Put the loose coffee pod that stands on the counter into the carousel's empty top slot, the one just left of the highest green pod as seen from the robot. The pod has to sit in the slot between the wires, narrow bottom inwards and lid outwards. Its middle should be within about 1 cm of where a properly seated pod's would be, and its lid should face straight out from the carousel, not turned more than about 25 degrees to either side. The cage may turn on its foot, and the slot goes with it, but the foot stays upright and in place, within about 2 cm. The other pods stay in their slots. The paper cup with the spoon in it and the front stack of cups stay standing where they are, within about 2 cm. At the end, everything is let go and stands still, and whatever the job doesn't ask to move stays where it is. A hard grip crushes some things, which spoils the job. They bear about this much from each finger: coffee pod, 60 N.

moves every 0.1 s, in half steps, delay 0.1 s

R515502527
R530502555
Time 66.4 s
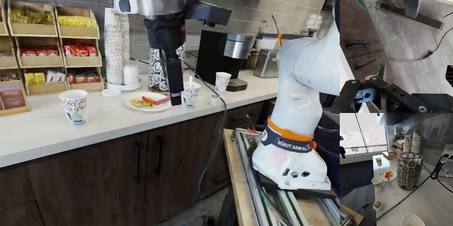C527 R501543348519596518516515402087e600438357

R553504600498510500500
R571502635496520499500
R585498658495532497500
R593498666493540496500
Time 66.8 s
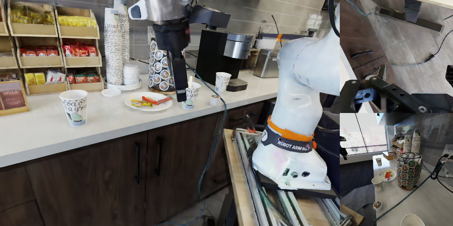C527 R506545360523596514509513401087e604438358

R598498664491544494500
R598498660491546494500
R597500656489548492500
R596500654489548492500
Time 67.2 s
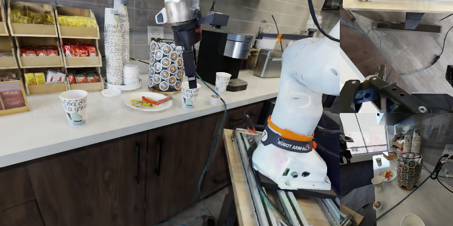C527 R519545385528596503485507401087e611440358

R596502654489548492500
R593504655490550490500
R591506657488550487500
R584506660488550487500
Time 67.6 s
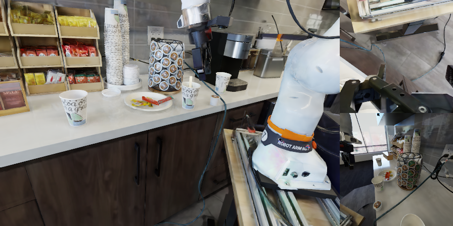C527 R533547407529595489459502409087e610440358

R582508663487548485500
R581510665487548485500
R579518667485548483500
R578524669485548483500
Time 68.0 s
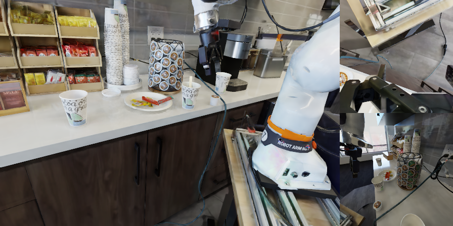C527 R545549429526593476436498423087e600438364

R569542665483550482500
R560558661483550484500
R542584649480550486500
R529604640480548486500
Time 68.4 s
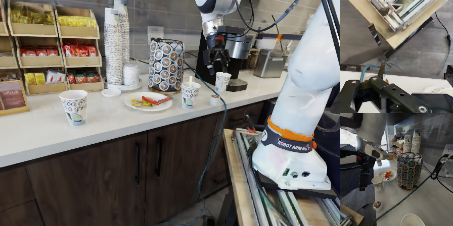C527 R556555451523590464418498442087e584439378

R515608617482542486500
R508602602486534489500
R502570570489522492500
R497534544493512496500
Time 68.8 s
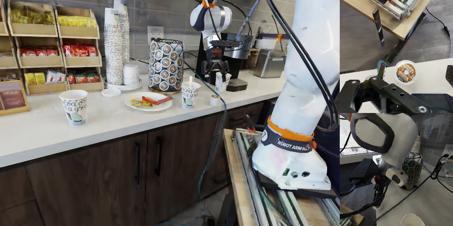C527 R560570466520586454408500461087e566447397

R495506525496506499500
R493488515
R494484509
R495486505
